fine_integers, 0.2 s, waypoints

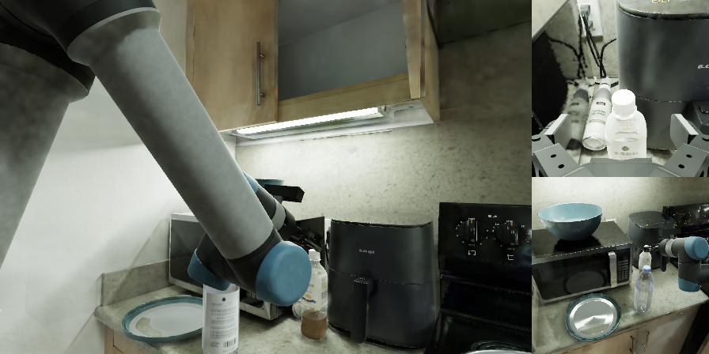R 631 -84 242, 88 -14 -46, -19 -98 -6, 85. Camera -25 -314 368, 89 45 5, 45 -89 1
63147,-8389,24169,26264,-2979,16131,8498

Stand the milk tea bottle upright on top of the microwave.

63103,-8232,23553,25579,-2265,16910,8498
